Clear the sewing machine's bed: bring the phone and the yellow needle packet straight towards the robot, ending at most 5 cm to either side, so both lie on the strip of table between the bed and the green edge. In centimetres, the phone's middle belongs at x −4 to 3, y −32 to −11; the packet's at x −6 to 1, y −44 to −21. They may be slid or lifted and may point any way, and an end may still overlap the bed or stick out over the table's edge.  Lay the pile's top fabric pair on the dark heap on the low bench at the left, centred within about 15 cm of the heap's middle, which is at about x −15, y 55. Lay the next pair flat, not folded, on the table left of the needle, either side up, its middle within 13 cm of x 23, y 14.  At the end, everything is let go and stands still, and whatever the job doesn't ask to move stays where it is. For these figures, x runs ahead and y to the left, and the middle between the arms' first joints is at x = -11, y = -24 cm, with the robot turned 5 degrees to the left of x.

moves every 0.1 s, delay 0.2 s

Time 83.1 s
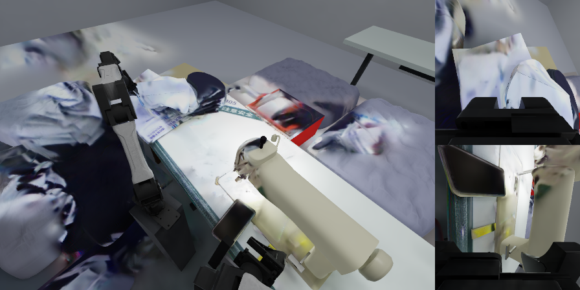C550 R544659276553557563541418540073 L401654465502573569582460541009

hold
L500498499
L491494488500498506491
L482490476499495512491
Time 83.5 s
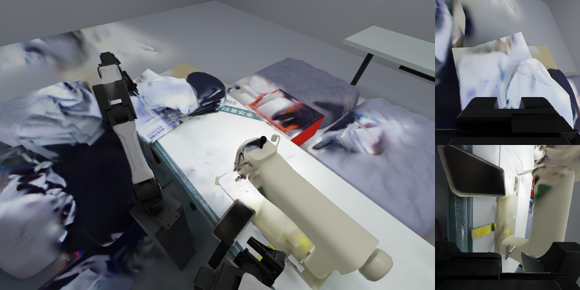C550 R544659276553557563541418540073 L401655465502573568582460541009

L480484472499495514491
L471464471502493520491
L463447473506493524491
L464447476507493524491
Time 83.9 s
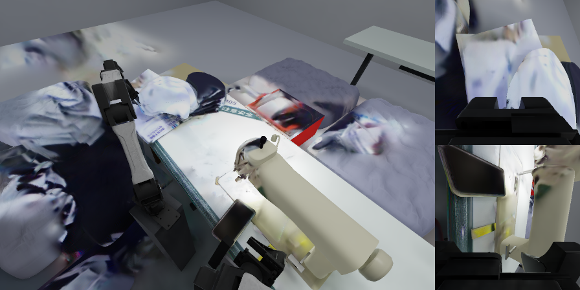C550 R544659276553557563541418540073 L401663458499579561583466545009

L462455474506493525491
L460465470504492526491
L465474472502493522491
L463478471502492519491
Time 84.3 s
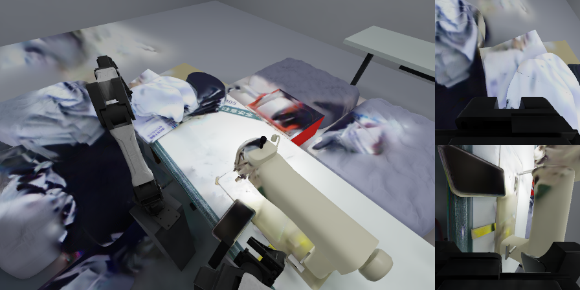C550 R544659276553557563541418540073 L394655450482576562585481549009

L461479471503492517491
L463479469503492515491
L462484469503492513491
L463489470503493510491
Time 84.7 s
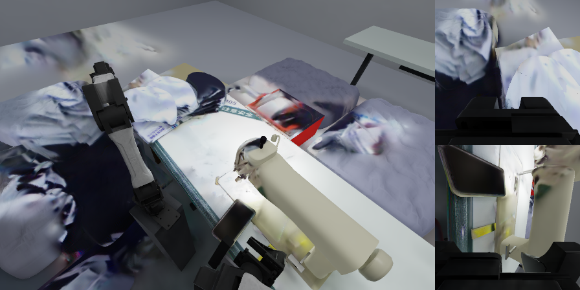C550 R544659276553557563541418540073 L386657440469576557584493554009

L465496469503493508491
L473492478503495506491
L475493479503496506491
L476493482504496506491
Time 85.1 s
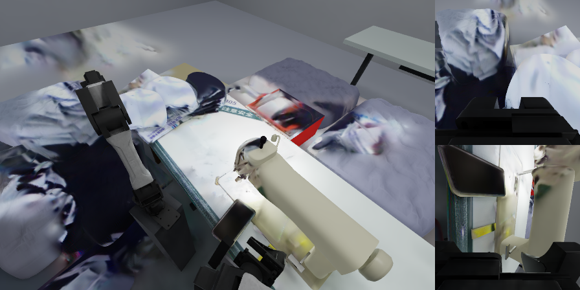C550 R544659276553557563541418540073 L377662429462576553580497560009

L474499478504496505491
L478494482503497505491
L477494483504497505491
L476497483504498505491
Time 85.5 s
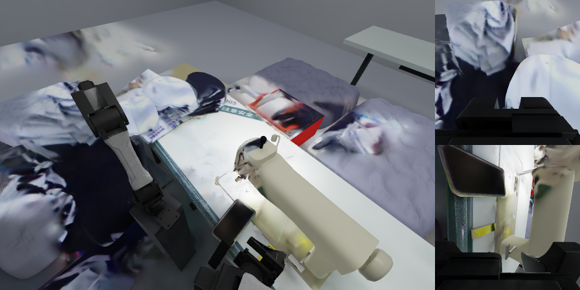C550 R544659276553557563541418540073 L371669422459577549576499565009

L475504478503497504491
L479500482502498504491
L478503482502498504492
L478507484502498503492
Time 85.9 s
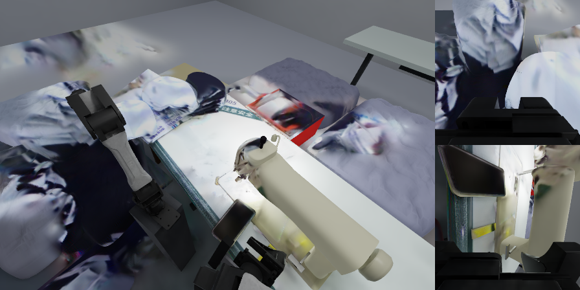C550 R544659276553557563541418540073 L365673414457577547573499569008

L476514479501498502492
L479511483
L479516481500498501492
L480519481500498501492
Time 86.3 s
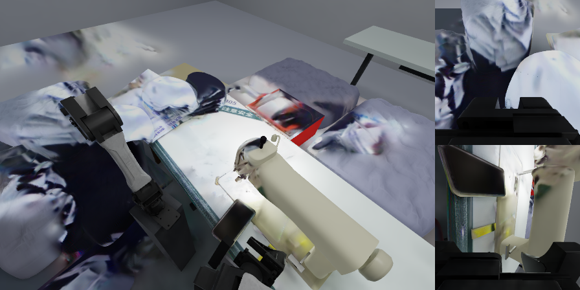C550 R544659276553557563541418540073 L359677408454576546570499572008

L477523478500498501492
L481518482
L480517482500498501492
L479516483500498502492
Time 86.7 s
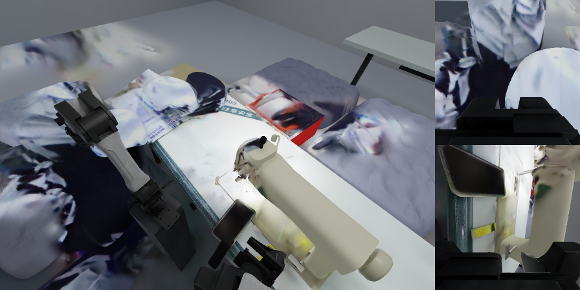C550 R544659276553557563541418540073 L353684400453577542566499575008

L475520480500498501492
L480516483
L479517481500498501492
L477514482501499502492
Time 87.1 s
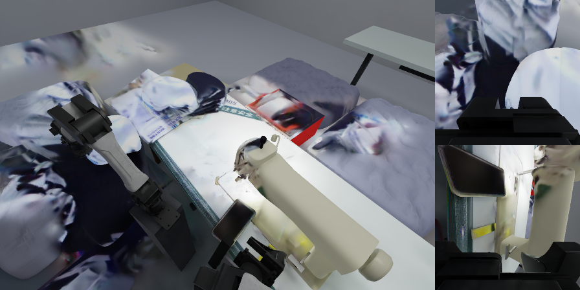C550 R544659276553557563541418540073 L348691393452579539563499578008

L475514483501499503492
L474514481
L474510484502501503492
L474505489502502504492
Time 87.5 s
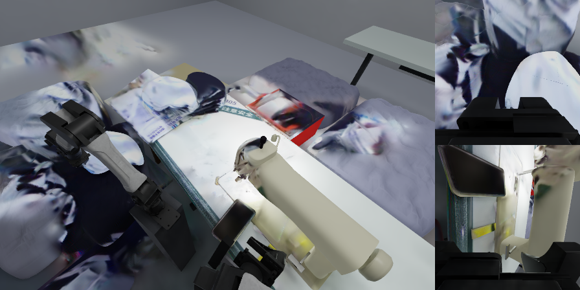C550 R544659276553557563541418540073 L343699386453580536560499580008

L477498496503503505492
L477494499503503505492
L476492501503503506492
L475492500503502506492
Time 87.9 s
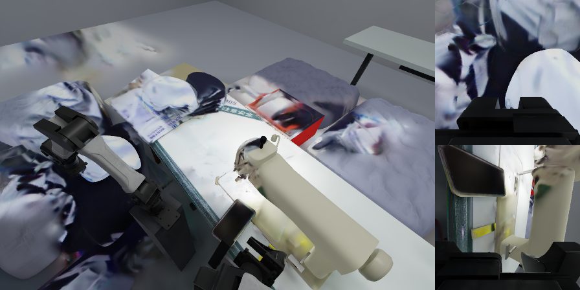C550 R544659276553557563541418540073 L341705380454582535559499581008

L477493499502502505492
L479494499502502505492
L479493500502502505492
L480493499502502505492
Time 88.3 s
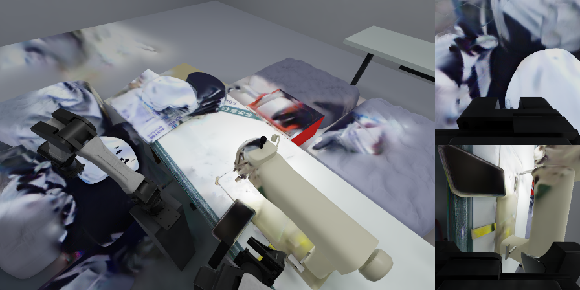C550 R544659276553557563541418540073 L338706378454581536560498580008

L479493499502501505492
L480492500502501505492
L482491502501501505492
L484490503501501505492
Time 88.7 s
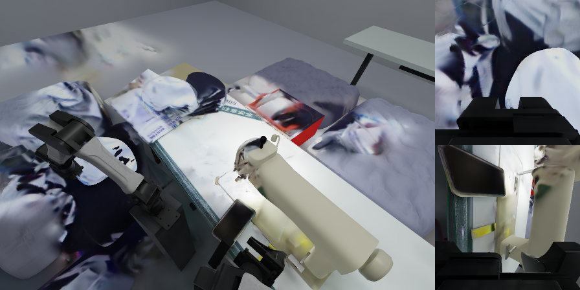C550 R544659276553557563541418540073 L336707376454581537560498580008

L484489504501501505492
L485489504501501505492
L485489504501501504492
L487491503501501504492
L492494501
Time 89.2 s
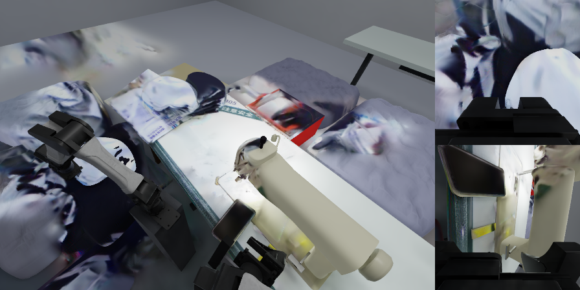C550 R544659276553557563541418540073 L335707377453580537561499579008

L498499499
hold
hold
L502501500
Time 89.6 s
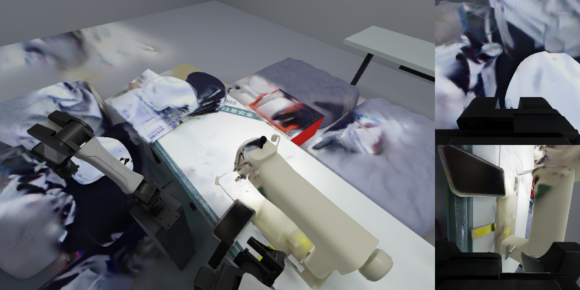C550 R544659276553557563541418540073 L332705377450578538561500579008

L502501500
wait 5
L501501500500500499528
L501501500500500499528
L501501500500500499525
hold
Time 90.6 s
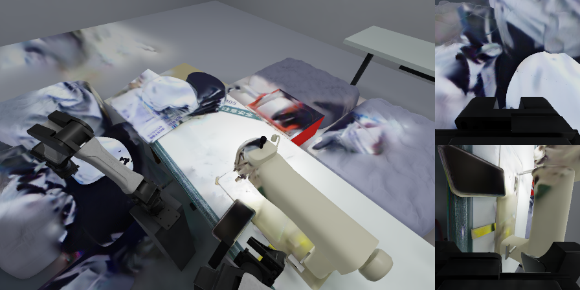C550 R544659276553557563541418540073 L332705377451578539561500579021

hold
hold
hold
hold
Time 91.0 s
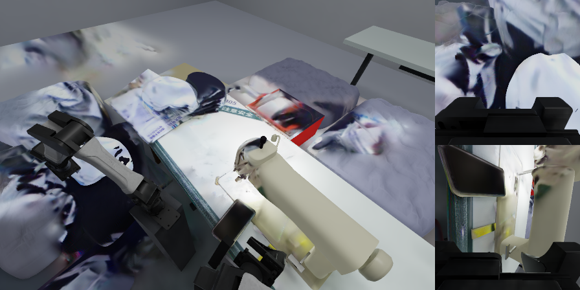C550 R544659276553557563541418540073 L332705377451578539562500579036

L502477497
L503454495
L519440503
L529426515501502503500
L541427525501503504505
L557442530499503500505
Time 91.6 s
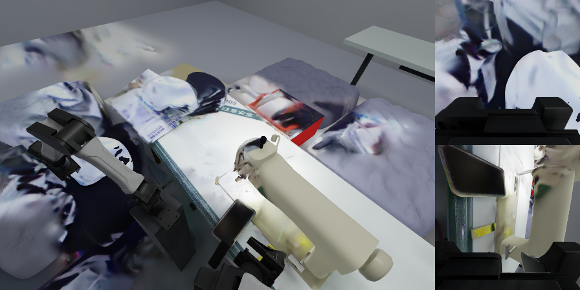C550 R544659276553557563541418540073 L335698376454580537561498579036

L568459528497502496507
L571467521495501494500
L568466516495499495506
L564461515496498497500
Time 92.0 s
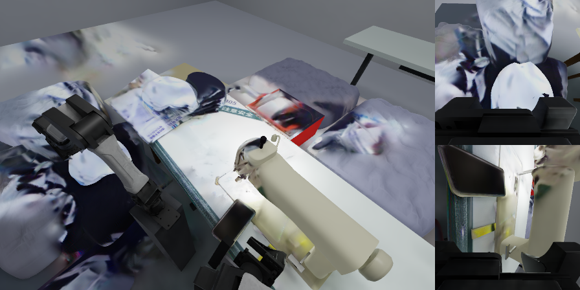C550 R544659276553557563541418540073 L348678388454577544568499573042

L557465513496497498506
L551471511496497498500
L544476509496496498500
L530481503497495499500
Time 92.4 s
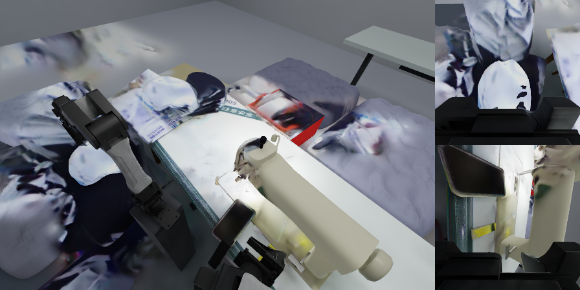C550 R544659276553557563541418540073 L366667398458580544571499570048

L526476509499496501500
L525471515501496502500
L530467523501497503500
L524470519502498503500
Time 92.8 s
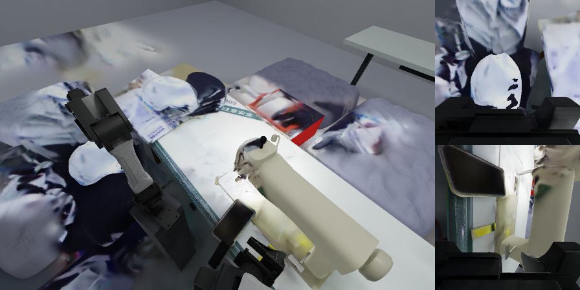C550 R544659276553557563541418540073 L377666401463584539572499570050

L524474519502497502500
L524478519500496502500
L528479524500496501500
L523484521500497501500
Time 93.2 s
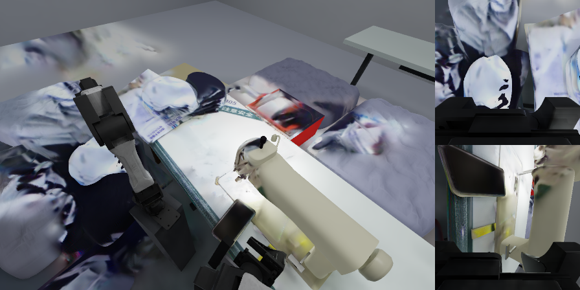C550 R544659276553557563541418540073 L385660409464584541573499568050

L522493521498496500500
L522501520496495499500
L524501526496495499500
L522499522498497500500
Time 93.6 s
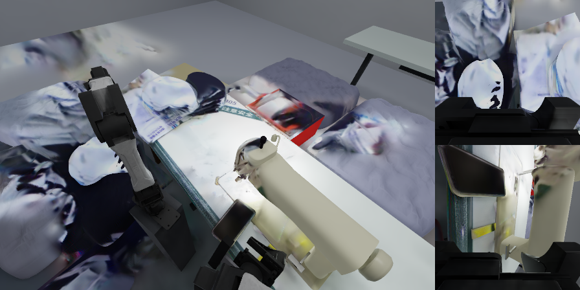C550 R544659276553557563541418540073 L392655418464583542574498567050

L522498523498497500500
L520498524498496500500
L522499531498496500500
L520500523498497500500
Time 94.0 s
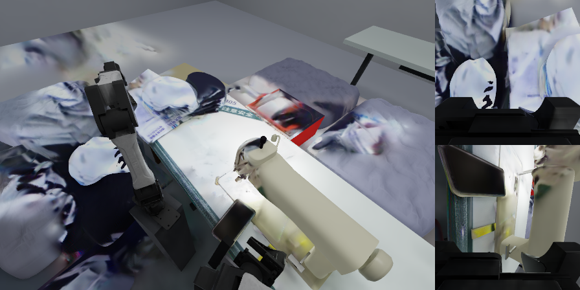C550 R544659276553557563541418540073 L399656427466585540575498567050

L522500522498497500500
L521500522497496500500
L523499529498497500500
L521500523498497500500
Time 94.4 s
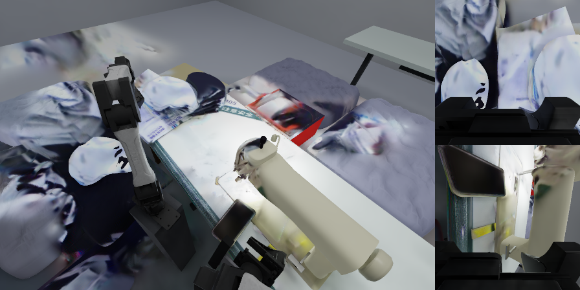C550 R544659276553557563541418540073 L405656437468586539575498566050

L520501516497497500500
L515501511497497500500
L513500512498497501500
L513500511498497501500
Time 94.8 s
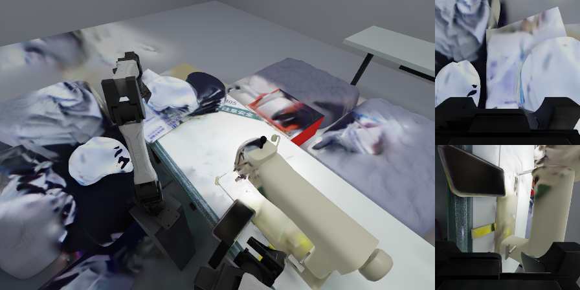C550 R544659276553557563541418540073 L411656446469587539575497566050

L512501509498498501500
L511501506498498501500
L509501504498498501500
L508500504498498502500
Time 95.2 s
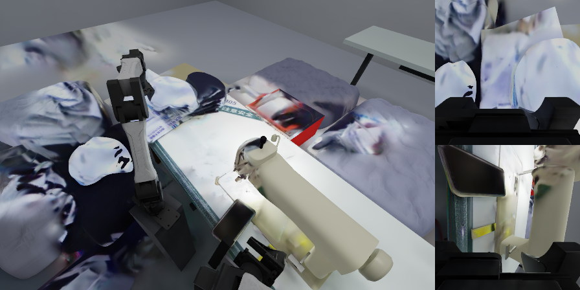C550 R544659276553557563541418540073 L414656451470587538575497566050

L509500506499498502500
L509500506499498502500
L508500504
L506500501499498502500
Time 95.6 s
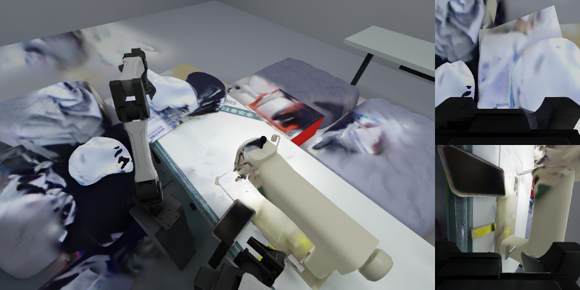C550 R544659276553557563541418540073 L415656453470588537575497566050

L504500499499498502500
L503500499499498502500
L503500499500498502500
L503500500500498502500
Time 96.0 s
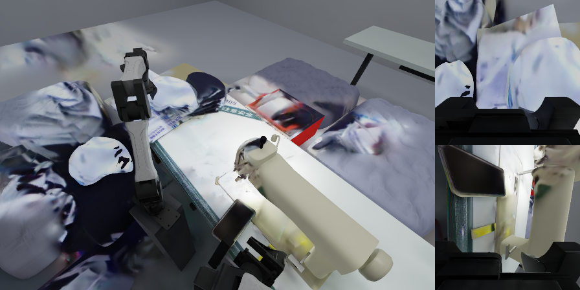C550 R544659276553557563541418540073 L416657454470588537575498566050

L503500500
L503500500
hold
hold
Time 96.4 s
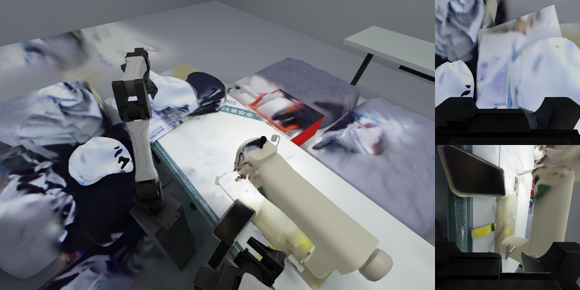C550 R544659276553557563541418540073 L417656454469588536574499567050

hold
hold
L500515502
L501530505
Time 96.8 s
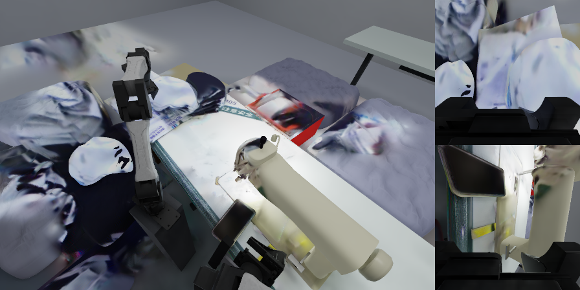C550 R544659276553557563541418540073 L417656454468588536574499567050

L501530505
L501524506
L501515509503500500500
L501514509503500500500
L501514507
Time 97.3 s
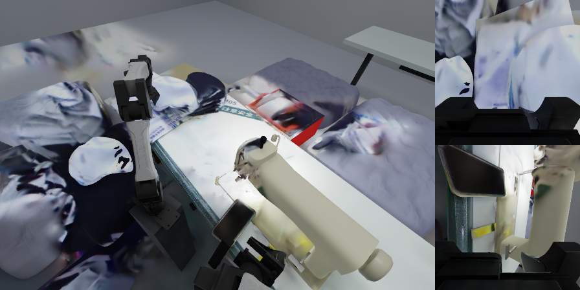C550 R544659276553557563541418540073 L417665452469589532574502567050

L501513506
L501511505
L501508505
L502508504
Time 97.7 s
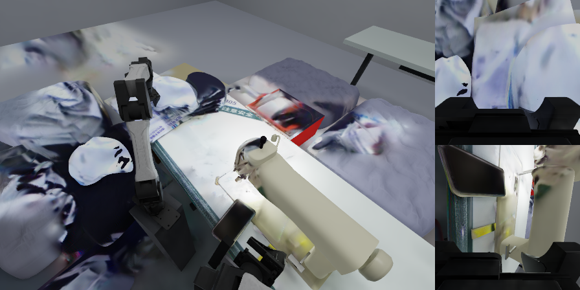C550 R544659276553557563541418540073 L417667453468589533574501568050

L501508503501501500493
L500507503501501500493
L499507501500501500484
L497507496498500499492
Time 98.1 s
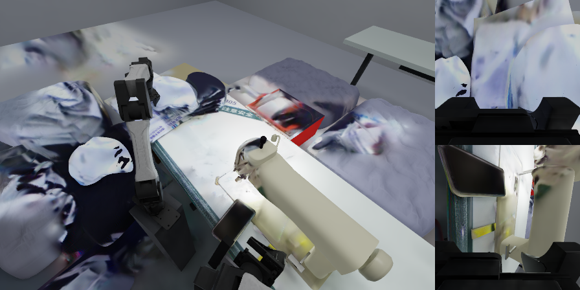C550 R544659276553557563541418540073 L418667454468588535574500568042

L497506495498500499482
L497507491497500499495
L497507490497501499482
L497507488496501498494
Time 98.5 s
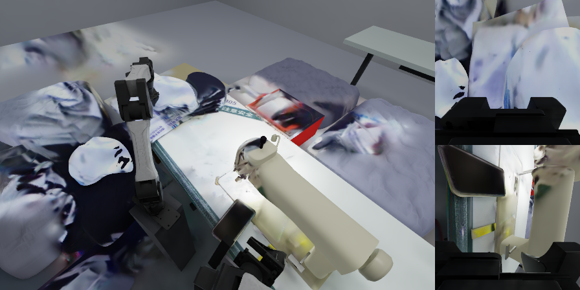C550 R544659276553557563541418540073 L417667456467587537574499568021

L498506488495501498485
L500506489495501498492
L500506489495501498492
L500506488495501498493
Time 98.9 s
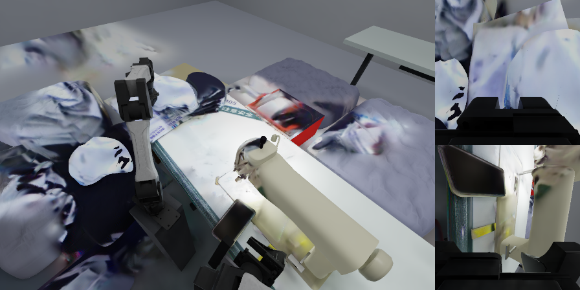C550 R544659276553557563541418540073 L417667456467586538573499568008

L499506488495501498493
L499498489496501498493
L500490489497501498493
L499479484497501499493
L499468480
L499458475
L500449475
L499451485503501500493
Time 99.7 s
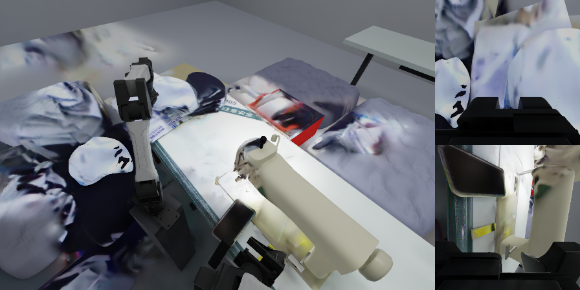C550 R544659276553557563541418540073 L417666453467588534573501568007

L499453496507501501493
L498459504509501501493
L498464507509502501493
L498466508509502501493
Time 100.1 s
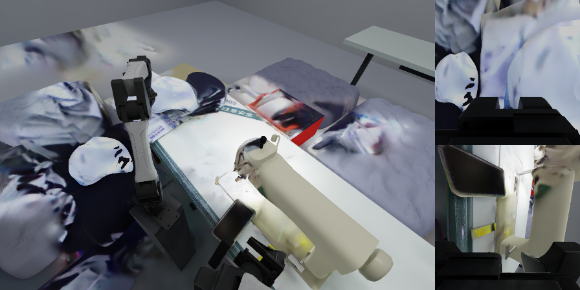C550 R544659276553557563541418540073 L418663446468591528573504568007

L497465509510501501493
L497467509510501501493
L498473508508501501493
L499485506505501501493
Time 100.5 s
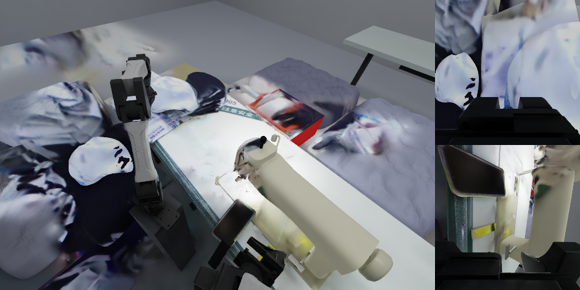C550 R544659276553557563541418540073 L418659446469590530574503568007

L499498504
L500507501
L500509501
L500509501
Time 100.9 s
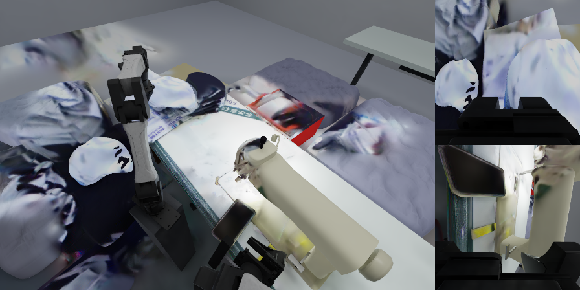C550 R544659276553557563541418540073 L417652448468587537574499567007

L500508501
L500508501
L500508501
L500508501
L500508501
L500508501
L508495482498500499493
L515483462496500499493
L522476451496500499493
L525461451
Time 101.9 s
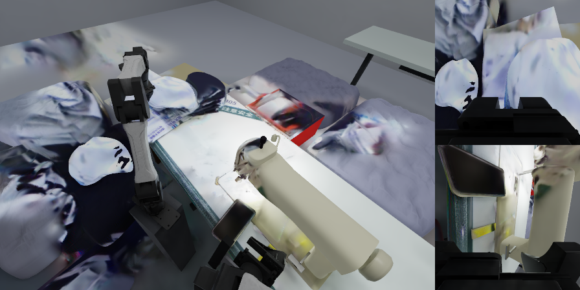C550 R544659276553557563541418540073 L418654446468588535574500567007

L529456455503499500493
L524466466
L525480465499498499493
L526491461497497499493
